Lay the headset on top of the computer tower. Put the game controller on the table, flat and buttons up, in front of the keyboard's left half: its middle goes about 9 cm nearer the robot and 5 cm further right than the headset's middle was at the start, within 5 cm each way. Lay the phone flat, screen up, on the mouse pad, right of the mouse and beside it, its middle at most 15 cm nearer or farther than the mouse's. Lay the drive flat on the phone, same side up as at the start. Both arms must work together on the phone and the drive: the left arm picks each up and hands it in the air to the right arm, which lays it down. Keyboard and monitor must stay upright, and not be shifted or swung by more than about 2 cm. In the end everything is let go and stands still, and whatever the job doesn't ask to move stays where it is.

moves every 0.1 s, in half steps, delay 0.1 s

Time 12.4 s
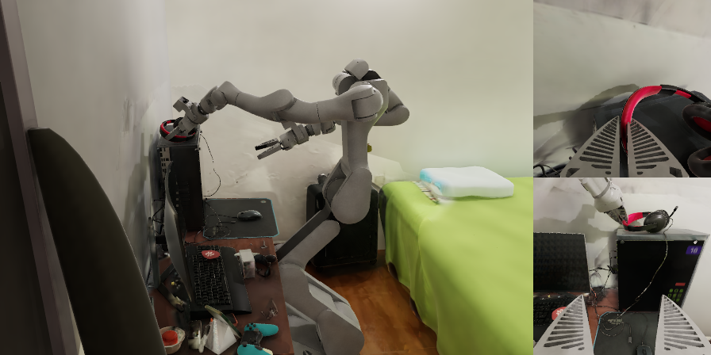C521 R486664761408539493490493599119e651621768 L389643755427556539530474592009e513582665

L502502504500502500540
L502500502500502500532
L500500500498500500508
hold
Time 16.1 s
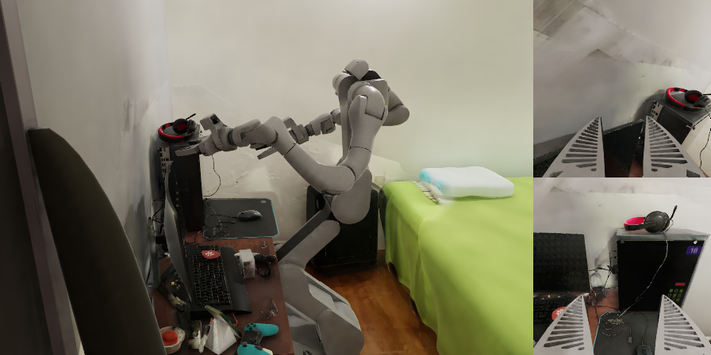C521 R486664761408539493490493599119e651621768 L423630669420528553548476585069e560633596

L507510495
L504504498
L504502500
hold
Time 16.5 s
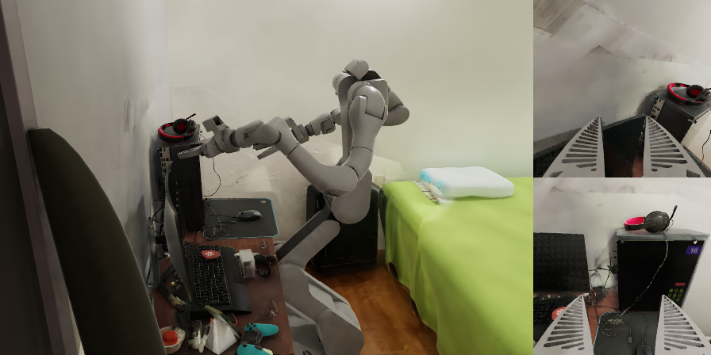C521 R486664761408539493490493599119e651621768 L424632667420529552548478585069e563633595

hold
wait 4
L499514490500498498500e506502499
L500546464501494494500e523506496
L504594424499488488500e545512493
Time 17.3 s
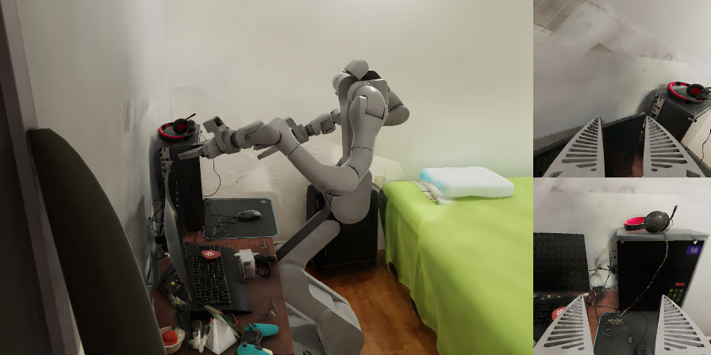C521 R486664761408539493490493599119e651621768 L425634666420530552547478586069e565634595

L516644385498480480500e565516491
L538686357497476475500e584516489
L566718334491474471500e600510487
L600738318488474466500e608502486
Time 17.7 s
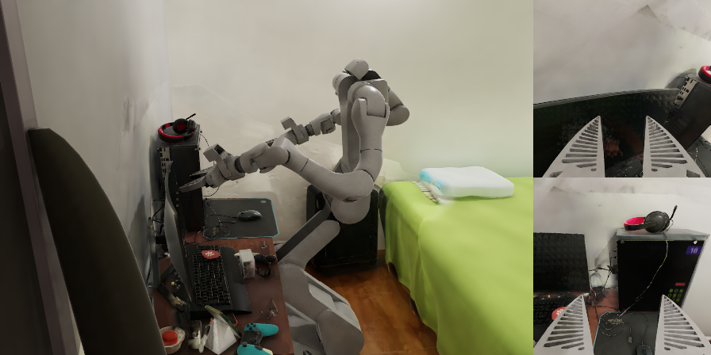C521 R486664761408539493490493599119e651621768 L429662641418541539531475592069e577636593

L635740311484476464500e610490486
L595650387490486477500e567492491
L615644388489488475500e567484493
L655660350481486472500e584472489
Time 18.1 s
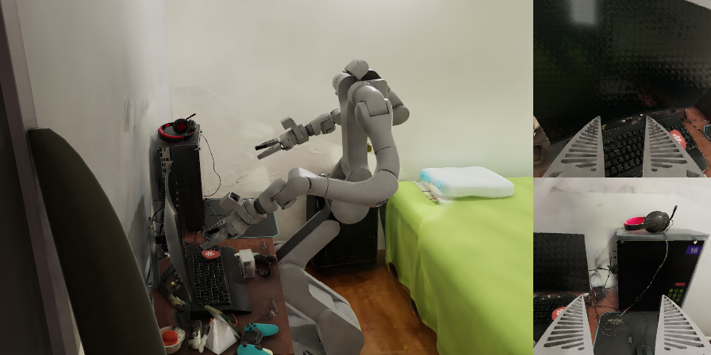C521 R486664761408539493490493599119e651621768 L449699611423559524513478597069e595635591

L622624390484490476500e561478493
L633610404486494476500e555474494
L660610374481494474500e563464491
L691620368479496468500e565456491
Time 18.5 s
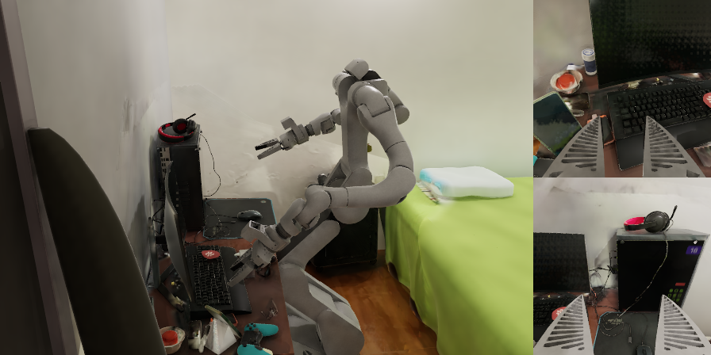C521 R486664761408539493490493599119e651621768 L475723586433573511504488599069e607630589

L670592396483500472500e553458492
L629560423488500479500e537466494
L581536454491500487500e523480496
L534514482496500496500e510492499
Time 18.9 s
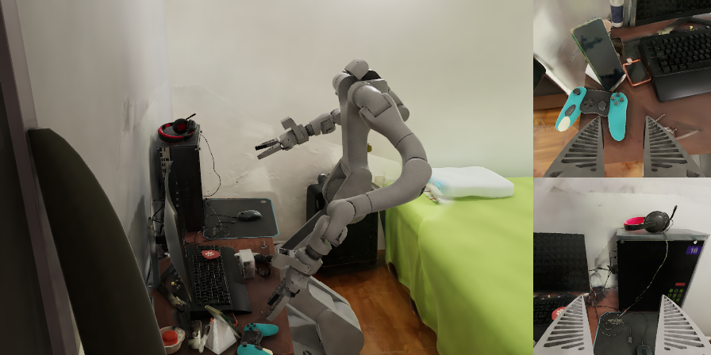C521 R486664761408539493490493599119e651621768 L504739567446584502501498600069e617623588

L511504493
L500500496
hold
hold
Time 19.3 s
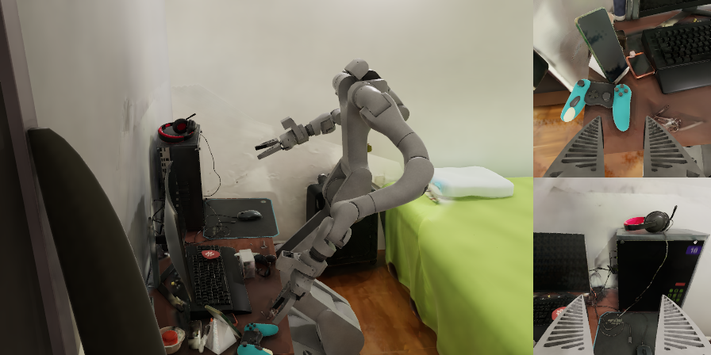C521 R486664761408539493490493599119e651621768 L507740565447585501501499600069e618622588

L494524497
L488548497
L482552496
L479544494
L478540496
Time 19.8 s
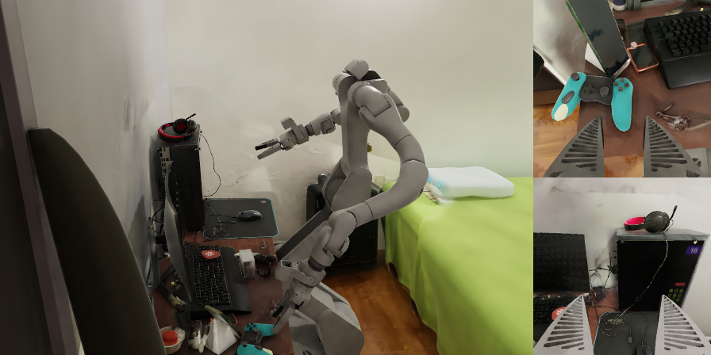C521 R486664761408539493490493599119e651621768 L506749565447585501501499600069e614626588

L478540496
L484522498
L488502499
L494498499500502500460
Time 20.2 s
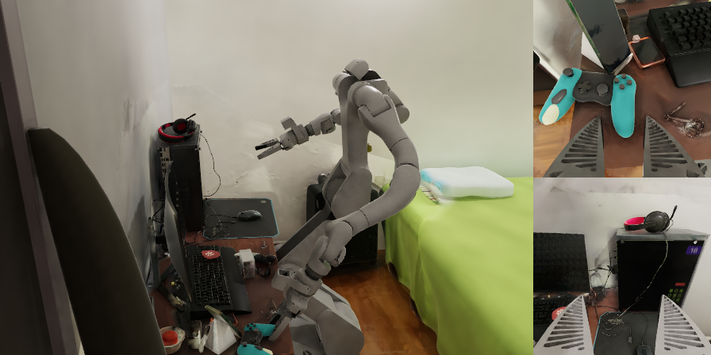C521 R486664761408539493490493599119e651621768 L503756564447585501501499600069e609629589

L496500500500502500460
L496500500500500500460
L496498500500500500466
L498498500500500500466
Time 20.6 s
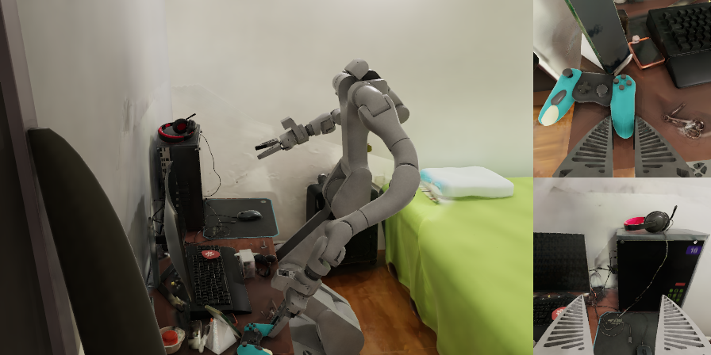C521 R486664761408539493490493599119e651621768 L503755564447585502501499600035e609629589

L498500500500500500466
L500470500
L504440500
L510428501
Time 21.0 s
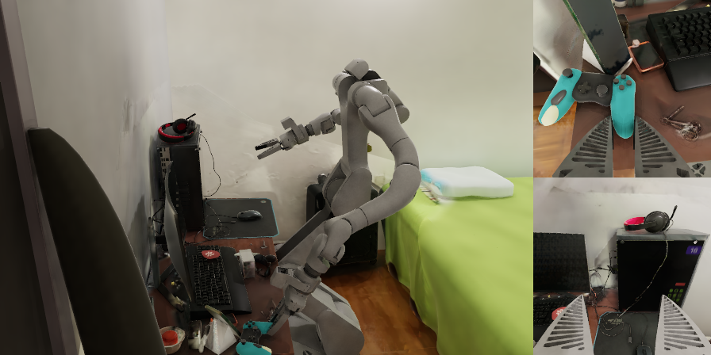C521 R486664761408539493490493599119e651621768 L502751564446584501501499600035e610628588

L517434506
L515464506
L512494505
L508502503
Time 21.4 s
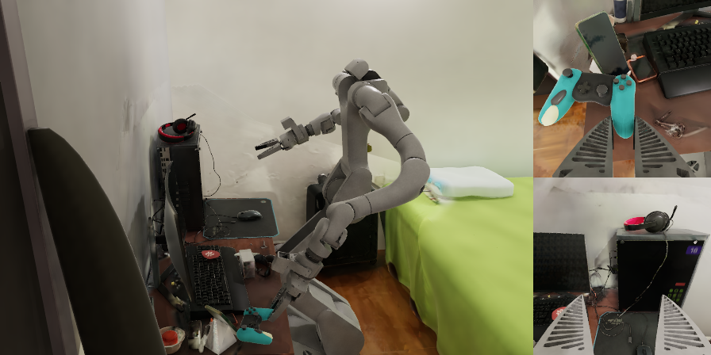C521 R486664761408539493490493599119e651621768 L503740564447585501502499600035e615622587

hold
hold
hold
hold
hold
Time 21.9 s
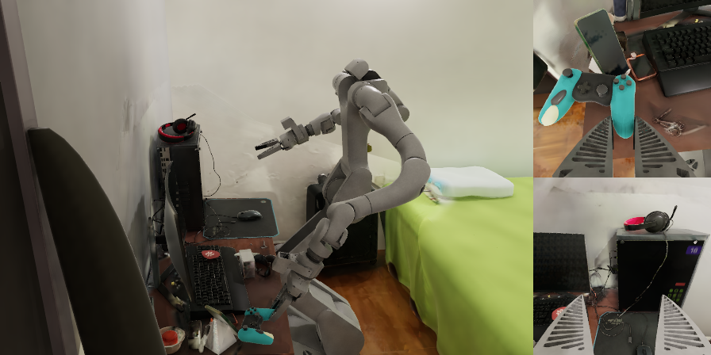C521 R486664761408539493490493599119e651621768 L504740564447585502502499600035e616623587

hold
L501502530500496500490
L500504560500494500490
L502508573502494500490
L504508573500492500490
L504508577500492500490
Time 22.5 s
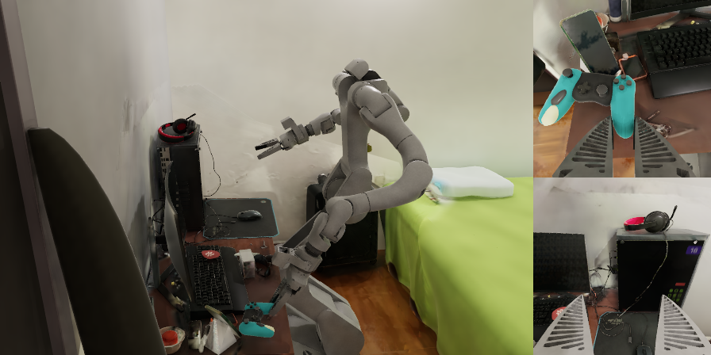C521 R486664761408539493490493599119e651621768 L504740574447585498497500600035e619627590

L502508575502492500490
L502508573502492500490
L500506576502492500490
L496502574502492502490
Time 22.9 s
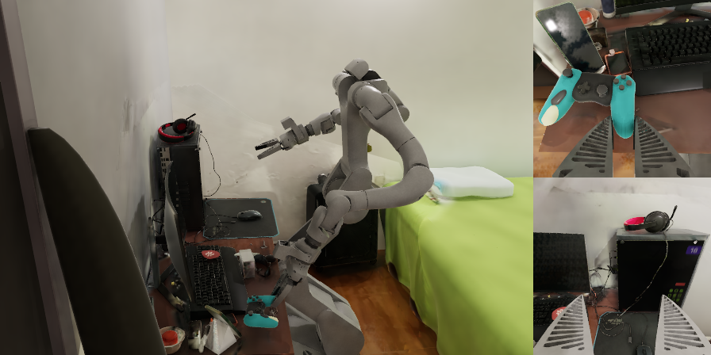C521 R486664761408539493490493599119e651621768 L505742587448585495491501600035e623634597

L494502572502492502490
L496504576502492502490
L494502572502492500490
L494502572502492500490
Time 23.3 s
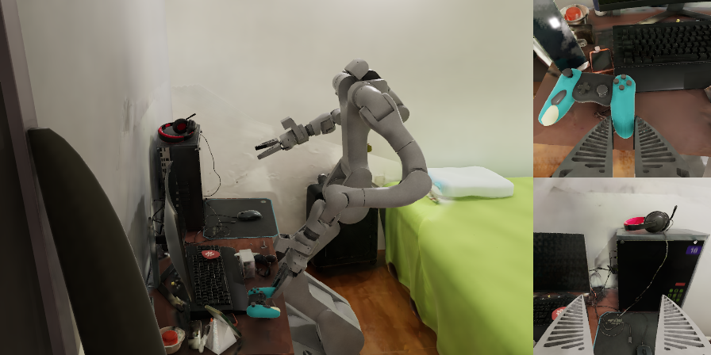C521 R486664761408539493490493599119e651621768 L505743601448585492486501599035e625641606

L494502576502492502490e500528540
L494502572502492502490e500522534
L495500566500492502490
L496502572500492502490
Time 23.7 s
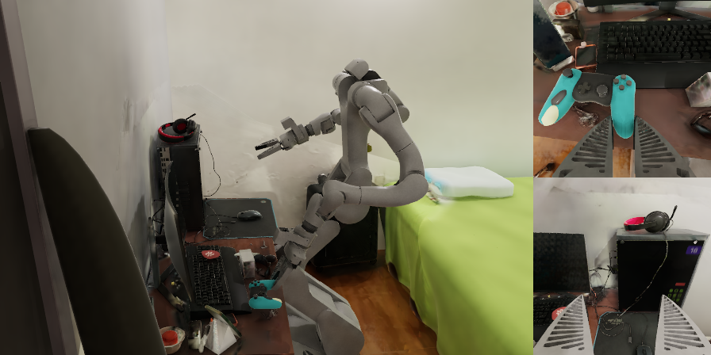C521 R486664761408539493490493599119e651621768 L505744615448585489480500598035e625647614

L495500568502492502490
L493502566500492502490
L493506570500492502490
L490502553502494502490
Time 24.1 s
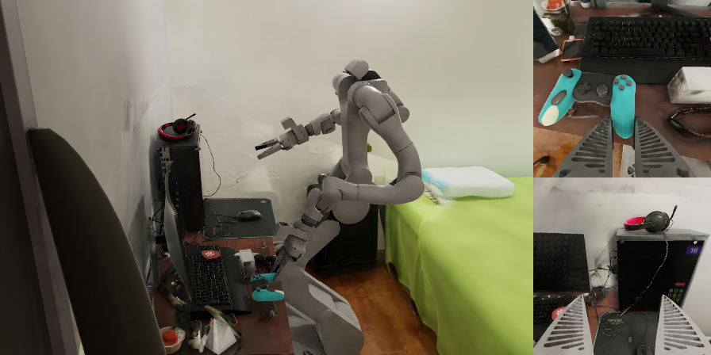C521 R486664761408539493490493599119e651621768 L506745629449585487476501597035e625652623

L490508535500494502490
L489516531498494502490e487510513
L491528527e486506502
L489530511
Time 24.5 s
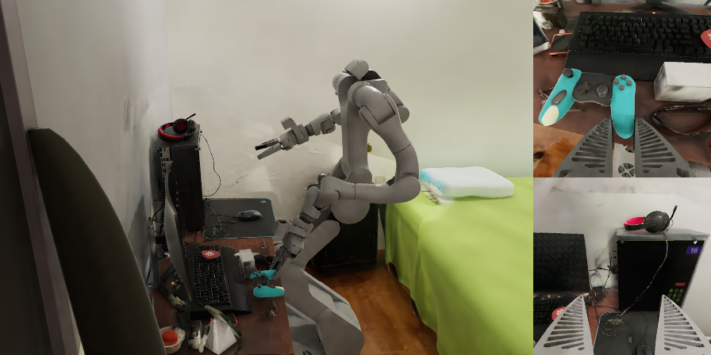C521 R486664761408539493490493599119e651621768 L505748637449585485472500596035e624654629

L490532503
L488532503
L490520501
L492506501
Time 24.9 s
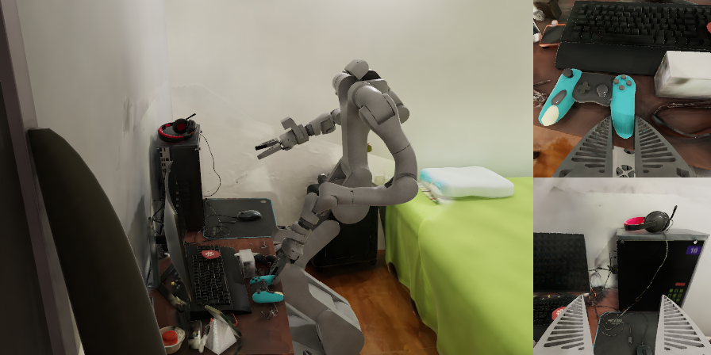C521 R486664761408539493490493599119e651621768 L504755638449585484471500596035e622655628

L494498501500500500515
L496498502500500500515
L496498502500500500514
hold
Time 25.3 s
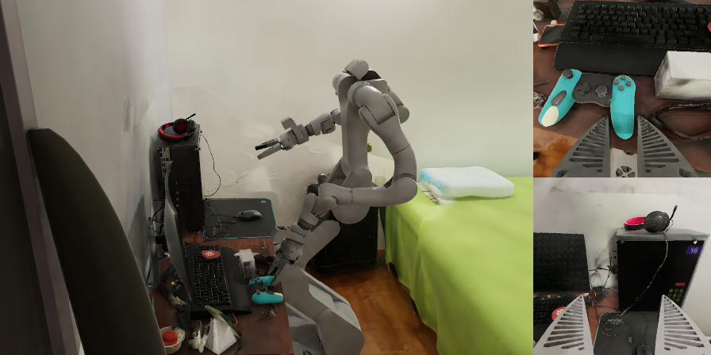C521 R486664761408539493490493599119e651621768 L503755638449585484471500596046e621655628

hold
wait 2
L502478500
L504454500
L508440501502500500513
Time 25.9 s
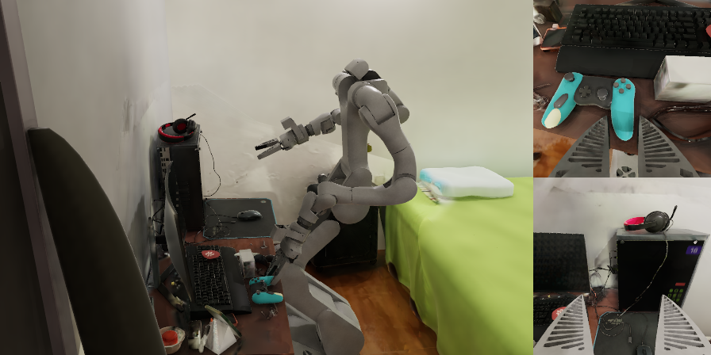C521 R486664761408539493490493599119e651621768 L503752638449584484471501596047e621655629

L512440501502500500513
L514438500500500500540
L516438500500500500540
L512464501502502500526
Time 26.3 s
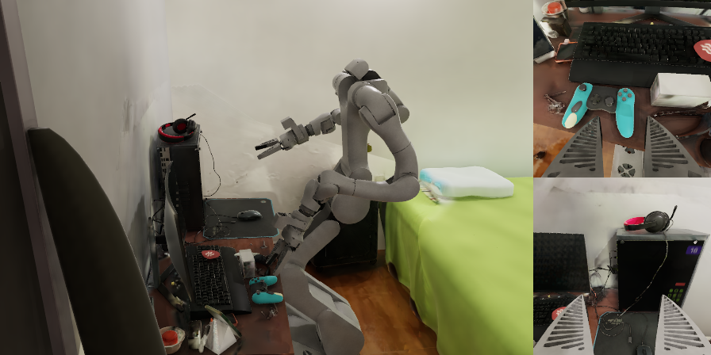C521 R486664761408539493490493599119e651621768 L504739637449584484471501596083e624655630

L508490503502502500508e507496495
L506502503
L504502502
hold
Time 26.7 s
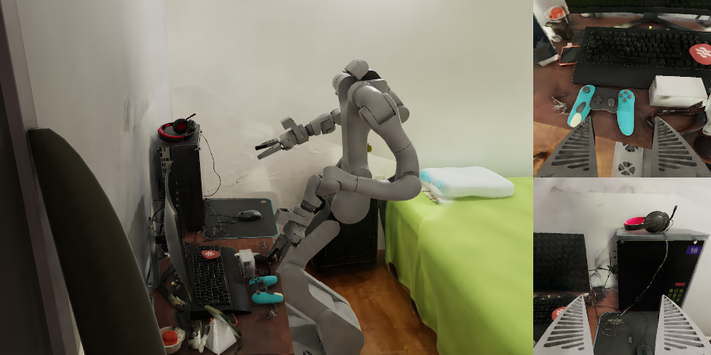C521 R486664761408539493490493599119e651621768 L505736637448584484472501596099e626654631

hold
hold
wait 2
L491502487498498500500e490506501
L469506448494492499500e469512493
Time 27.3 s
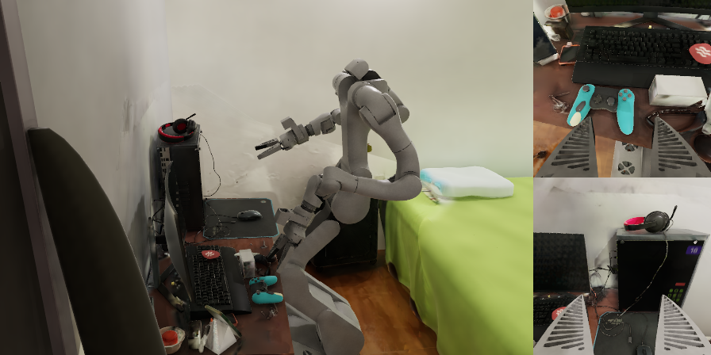C521 R486664761408539493490493599119e651621768 L506736637448584485472500596099e625654630

L437508395488484501500e438520481
L408500349486478502500e411522470
L389486317485472504500e389520462
L381468298487466507500e376512458
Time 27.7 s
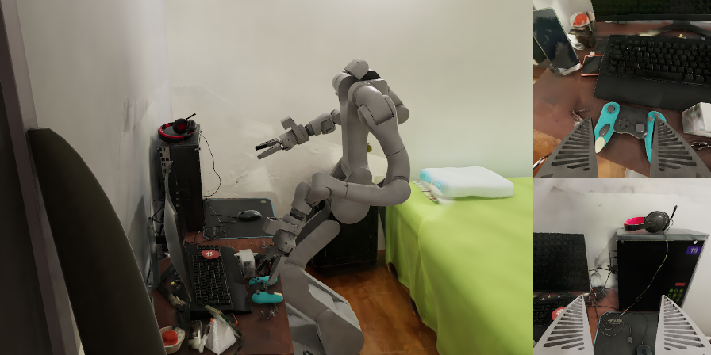C521 R486664761408539493490493599119e651621768 L494738614452583472460508591099e613657626

L383452296489464509500e370502456
L392438309495462510500e372490458
L405432333499464510500e379482461
L422434365503468510500e397476467
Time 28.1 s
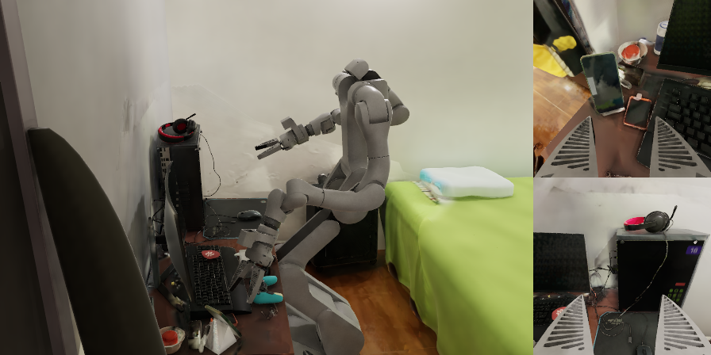C521 R486664761408539493490493599119e651621768 L475731575458579456438510578099e590657619

L442446403505476509500e422478476
L462462442503486506500e451484485
L480480478502494504500e479492494
L495494493
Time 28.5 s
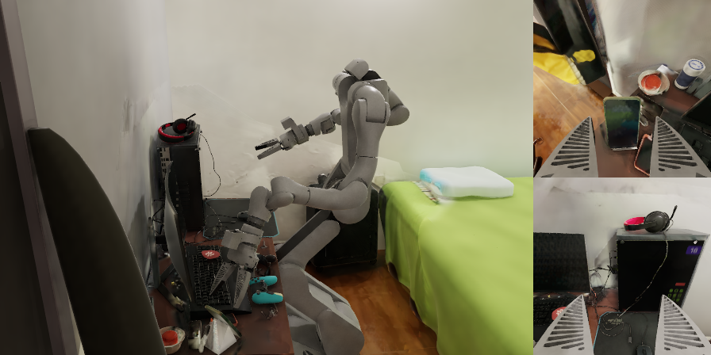C521 R486664761408539493490493599119e651621768 L465722558461578452427506568099e577654614

L498498498
hold
hold
L491514487
L484530478
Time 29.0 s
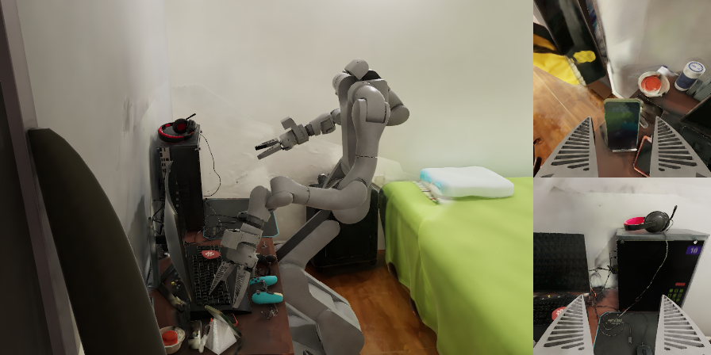C521 R486664761408539493490493599119e651621768 L465723557461578452427505568099e576653613

L485534472500502500500
L485532472
L487528474
L486526478
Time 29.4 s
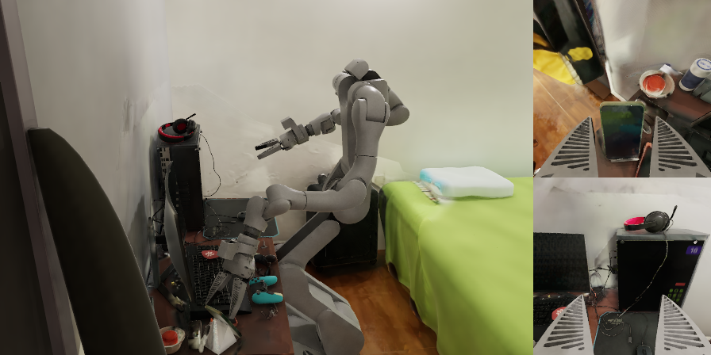C521 R486664761408539493490493599119e651621768 L462730553460579453427504568099e574651610

L491512487
L495500491
L496498498498500500494
L498498498498500500494
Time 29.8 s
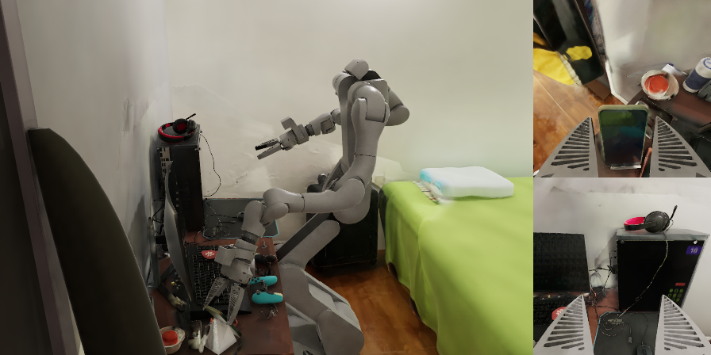C521 R486664761408539493490493599119e651621768 L461732551460578452427505568098e573650609

L498498500500500500488
L500498498500500500488
L500500498500500500488
L500500500500500498488
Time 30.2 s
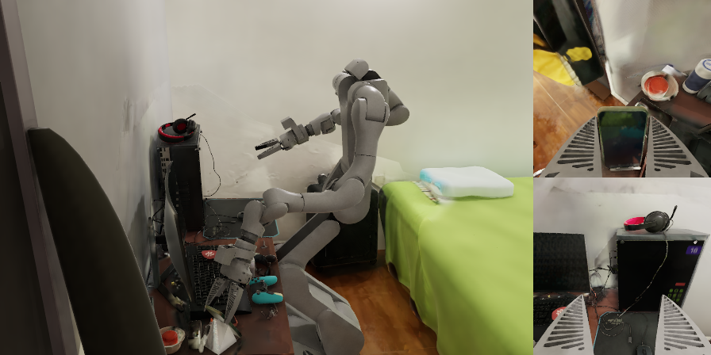C521 R486664761408539493490493599119e651621768 L460732551460578452427505568080e573650609

L500500500500500498488
L500500500500500500488
L500500500500500500494
L502500500500500500494
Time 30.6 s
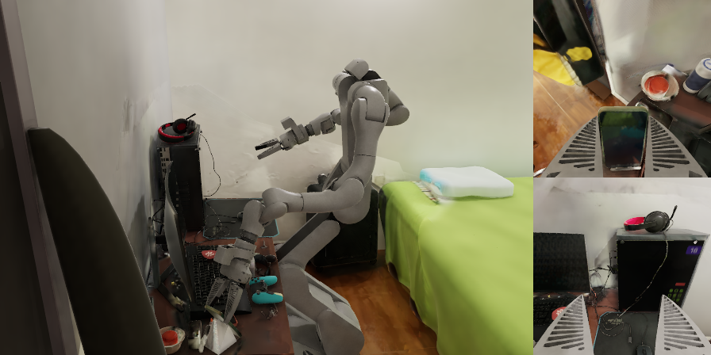C521 R486664761408539493490493599119e651621768 L460732551461579452427505568077e572649609

L494480495500502500494
L487458489498504502504
L488440495495512506500
L497434506495520510500
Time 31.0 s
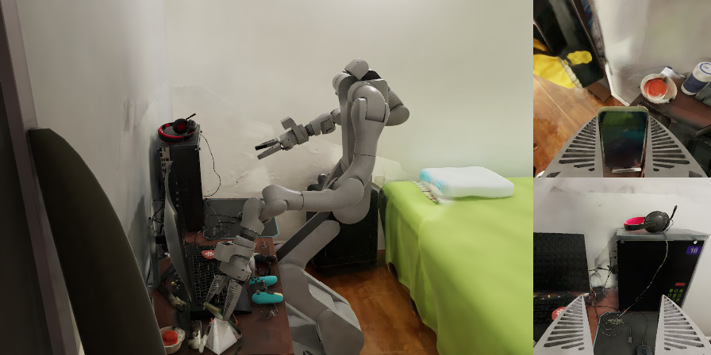C521 R486664761408539493490493599119e651621768 L459727550459578452429505570077e574649607

L514440518493530511500
L522442522489534513500
L530442523487536511500
L529442525489536511500
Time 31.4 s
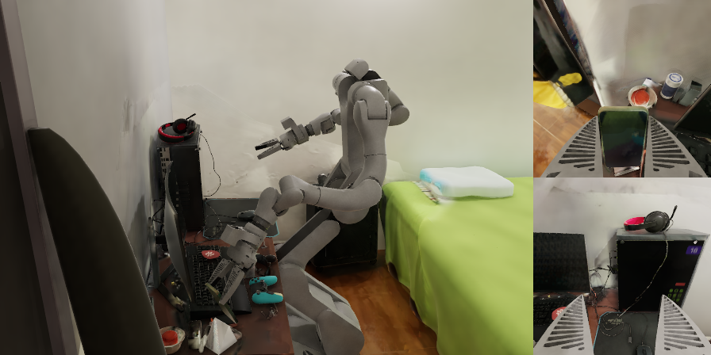C521 R486664761408539493490493599119e651621768 L460714554443571459444503583077e587647602

L521466514493522507500
L512494505496508502500
hold
hold
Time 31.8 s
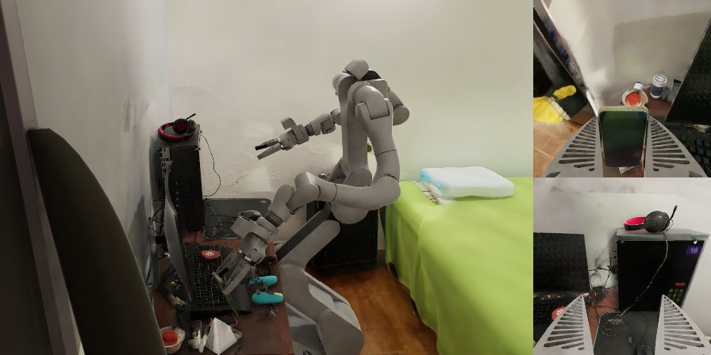C521 R486664761408539493490493599119e651621768 L463708556435566463455505589077e599643598

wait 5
L490504521504500502500e496504504
L461516584515506508500e487512511
L425526671531512513500e473524523
L401522747544514519500e460534536
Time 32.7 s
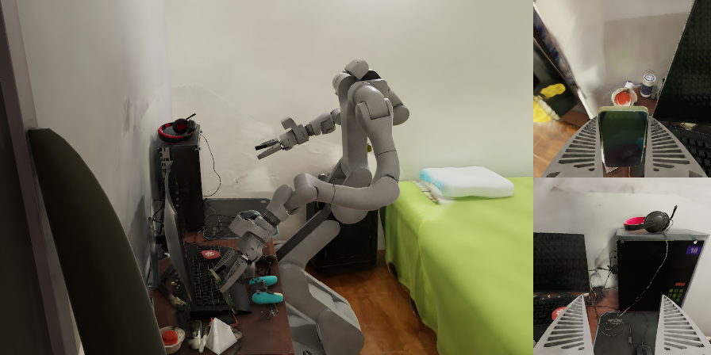C521 R486664761408539493490493599119e651621768 L458711569432567470458498591077e597644600

L397508803556512520500e451540547
L409490840566510519500e446542555
L448480704543504511500e466524535
L465470709546504505500e463522540
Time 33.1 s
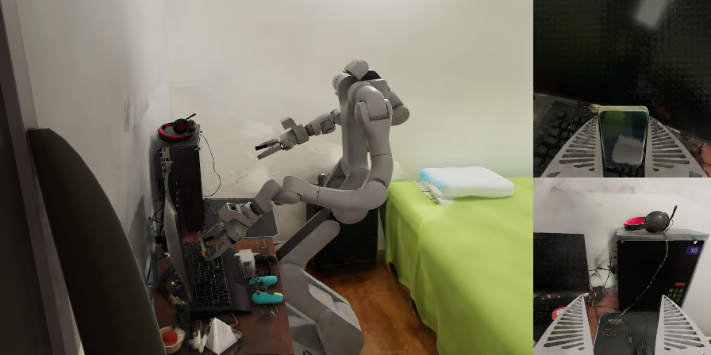C521 R486664761408539493490493599119e651621768 L441713629423564502469459586077e589651608

L481462792561506498500e452528555
L491468714544506499500e465520543
L500456685541504496500e467516541
L526454740552508487500e460518552
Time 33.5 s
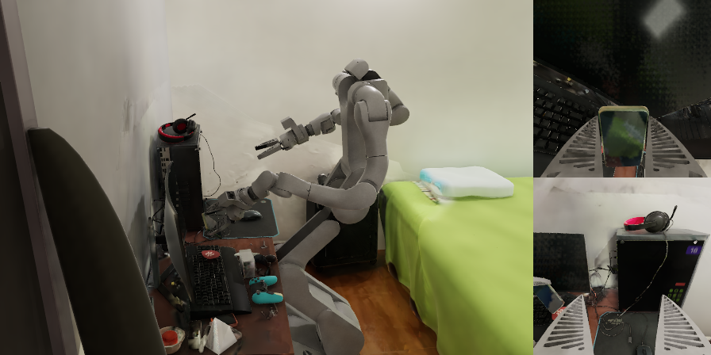C521 R486664761408539493490493599119e651621768 L439708674424560525471434569077e582656617

L546448760554512482500e458516558
L541452683538508484500e465510545
L526466611521504488500e477506528
L507480543509500495500e489502513
